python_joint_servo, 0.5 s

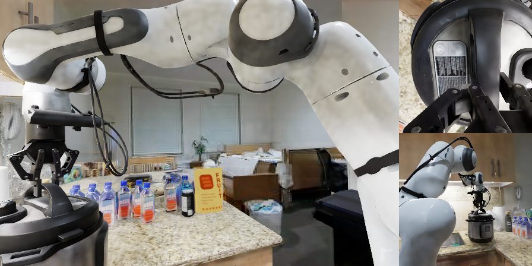R joints 21 25 11 -76 -3 102 20, 608 339 276, 0 0 -100, -21 98 0, 30. Camera 33 418 396, 70 -72 1, -72 -70 -2
arm.servo_j([0.362, 0.440, 0.185, -1.322, -0.056, 1.787, 0.347])
arm.gripper.move(0.030)

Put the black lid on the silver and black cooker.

arm.servo_j([0.361, 0.395, 0.188, -1.232, -0.049, 1.646, 0.345])
arm.gripper.move(0.087)
